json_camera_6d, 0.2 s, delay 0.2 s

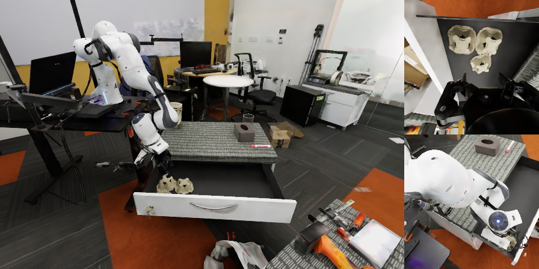R -170 201 962, 34 81 47, 3 -51 86, 88. Camera 598, 0 -88 -47
{"arm": {"position": [-0.170, 0.201, 0.962], "rotation": [-0.941, 0.271, 0.201, 0.035, -0.514, 0.857], "gripper": 0.088}}

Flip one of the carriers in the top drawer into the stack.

{"arm": {"position": [-0.150, 0.221, 0.987], "rotation": [-0.931, 0.357, 0.076, -0.116, -0.486, 0.866], "gripper": 0.088}}
